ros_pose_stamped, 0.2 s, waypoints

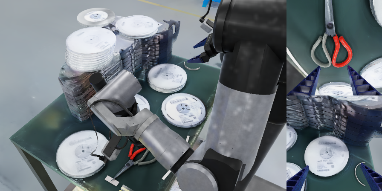R 243 -229 147, 81 10 -58, 14 -99 3, 103. L 234 204 59, -6 -23 -97, 97 -22 0, 56. Camera -21 601 733, 37 -61 -70, -86 -51 -1
right_pose: {position: {x: 0.2433, y: -0.2293, z: 0.1466}, orientation: {x: -0.885, y: -0.071, z: -0.460, w: 0.021}}
right_gripper: {position: 0.1034}
left_pose: {position: {x: 0.2336, y: 0.2039, z: 0.0589}, orientation: {x: 0.777, y: 0.618, z: -0.095, w: 0.073}}
left_gripper: {position: 0.0557}

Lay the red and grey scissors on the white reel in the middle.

left_pose: {position: {x: 0.2312, y: 0.2045, z: 0.0439}, orientation: {x: 0.775, y: 0.621, z: -0.095, w: 0.073}}
left_gripper: {position: 0.0546}
